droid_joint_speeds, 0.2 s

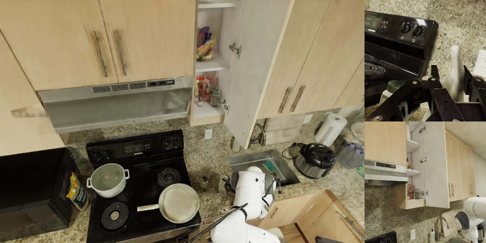R joints -31 89 -17 -87 121 62 -1, 535 -204 187, 82 52 23, 47 -85 24, 32. Camera -218 289 1463, 74 -16 -65, -21 -98 0

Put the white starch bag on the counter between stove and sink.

[0.01, -0.01, 0.00, -0.03, 0.00, 0.01, -0.03, 1.00]
